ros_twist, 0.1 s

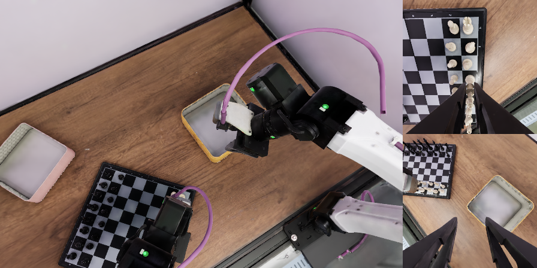R 280 -180 182, 32 41 -85, 74 -67 -4, 47. L 176 55 59, 12 -13 -98, -74 -67 0, 12. Camera 152 -9 750, 29 -19 -94, -52 -86 2

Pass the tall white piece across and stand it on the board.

right_twist: {linear: {x: 0.000, y: 0.000, z: 0.000}, angular: {x: -0.01, y: 0.04, z: 0.02}}
right_gripper: {position: 0.049}
left_twist: {linear: {x: 0.000, y: 0.000, z: 0.000}, angular: {x: 0.00, y: 0.00, z: 0.00}}
left_gripper: {position: 0.006}
